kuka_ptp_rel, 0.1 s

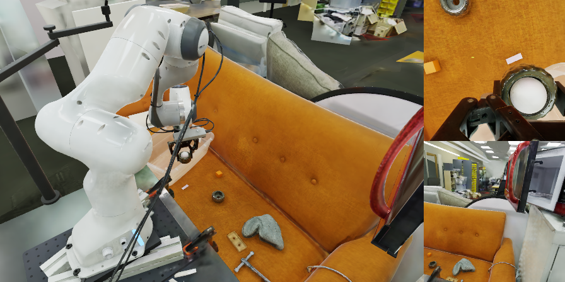R joints 27 55 11 -113 -32 156 -11, 384 336 183, -8 -13 -99, -96 27 4, 61. Camera -60 -482 1030, 46 63 -63, 81 -59 0

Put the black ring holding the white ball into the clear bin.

PTP_REL {A1 1.22, A2 0.75, A3 1.14, A4 3.49, A5 0.80, A6 -3.15, A7 -0.20}
GRIP(20.5)
